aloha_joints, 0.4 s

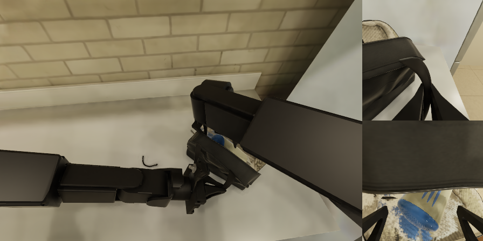R joints -124 18 133 -76 -132 -75 86, 606 -226 139, -18 -20 -96, -56 -78 27, 99. L joints 104 -10 -109 103 106 -2 4, 462 -202 124, 0 -96 -27, -99 -3 11, 8. Torso joints 130. Base. Camera 340 -91 569, 63 -4 -78, -5 -100 0
[1.808, -0.173, -1.908, 1.794, 1.852, -0.029, 0.062, 0.08, -2.167, 0.318, 2.314, -1.322, -2.305, -1.313, 1.496, 0.99, 0.130, 0.000, 0.000, 0.000]

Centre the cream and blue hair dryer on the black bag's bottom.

[1.808, -0.172, -1.908, 1.794, 1.853, -0.028, 0.062, 0.00, -2.108, 0.359, 2.219, -1.379, -2.174, -1.400, 1.526, 1.00, 0.130, 0.000, 0.000, 0.000]
